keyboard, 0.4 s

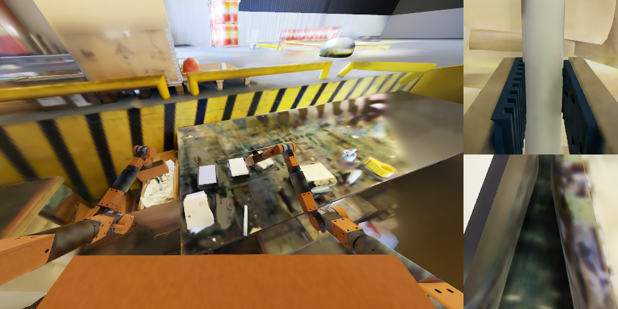R 129 611 610, -27 79 55, 90 0 43, 88. L -488 698 525, -4 100 9, 90 -1 43, 14. Base. Camera 703, -1 67 74, 100 2 0

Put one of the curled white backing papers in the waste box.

R> x1 L> f2 s1 z22
